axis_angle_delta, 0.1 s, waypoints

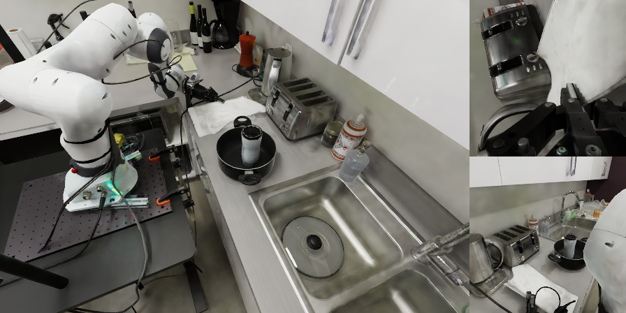R 524 390 57, 70 -67 -24, -5 30 -95, 12. Camera 204 -548 733, 26 61 -75, 92 -39 0

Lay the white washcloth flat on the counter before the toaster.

position: -0.1 -0.1 -0.3; rotation: 0.75 -0.58 0.31 0.6; gripper: 6.3
